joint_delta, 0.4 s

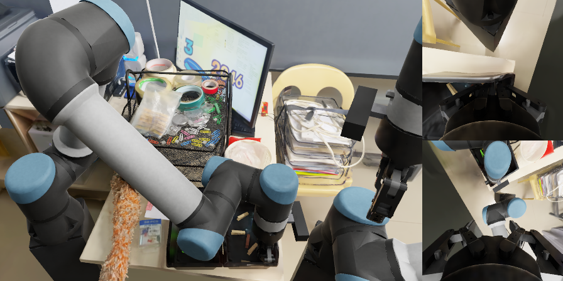R joints -160 -141 105 -49 -90 19, -128 -327 409, 0 -8 -100, 91 -41 3, 85. L joints -220 -65 106 -132 -90 -25, -48 -191 44, 0 0 -100, -99 -13 0, 10. Camera -448 -87 794, 73 6 -68, 10 -99 2

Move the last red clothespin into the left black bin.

L500506504492501500500
